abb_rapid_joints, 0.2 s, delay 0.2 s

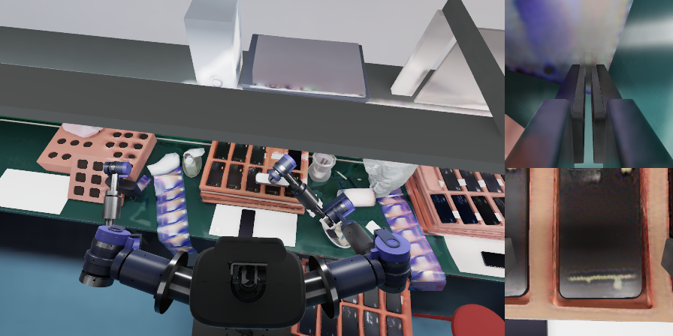R joints 146 -86 -121 -90 15 120 53, 496 -111 170, 39 -5 -92, -11 -99 0, 88. L joints 66 69 -104 -84 -15 112 12, 465 644 18, 1 0 -100, -21 -98 0, 3. Camera -172 8 1371, 53 -1 -85, 2 -100 3
T_ROB_R: MoveAbsJ [146.0,-86.3,-121.4,-89.8,15.4,120.2,53.3], vmax, fine, tool0;
T_ROB_R: g_MoveTo 88.2;
T_ROB_L: MoveAbsJ [65.9,69.3,-104.2,-83.9,-15.4,112.0,12.0], vmax, fine, tool0;
T_ROB_L: g_MoveTo 3.1;

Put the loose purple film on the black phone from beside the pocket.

T_ROB_R: MoveAbsJ [149.3,-78.8,-114.1,-81.4,17.4,113.9,41.8], vmax, fine, tool0;
T_ROB_R: g_MoveTo 86.7;
T_ROB_L: g_MoveTo 3.0;
